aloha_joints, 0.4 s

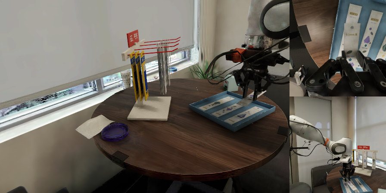R joints -7 -8 -3 -129 0 122 85, 498 -86 75, 2 2 -100, 100 -9 1, 32. Camera 302 626 386, 67 -63 -39, -71 -70 -9
[-0.121, -0.133, -0.056, -2.247, 0.005, 2.133, 1.488, 0.36]

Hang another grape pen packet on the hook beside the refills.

[-0.143, -0.207, -0.088, -2.221, 0.319, 2.146, 1.571, 0.00]
